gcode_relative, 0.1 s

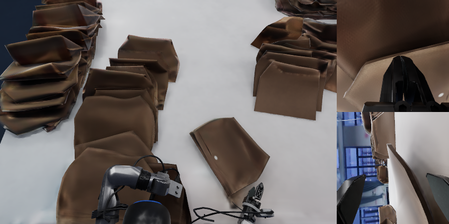R 215 -441 64, 86 -50 -7, -5 4 -100, 75. L 192 -2 123, 0 10 -100, -96 26 2, 0. Camera 48 -31 1028, 49 -1 -87, 2 -100 2

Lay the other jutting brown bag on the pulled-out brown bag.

T1 G91 G1 X-2.7 Y2.2 Z5.0 A0.2 B-0.3 C1.4 S75.4
T2 G91 G1 X0.0 Y-0.3 Z0.9
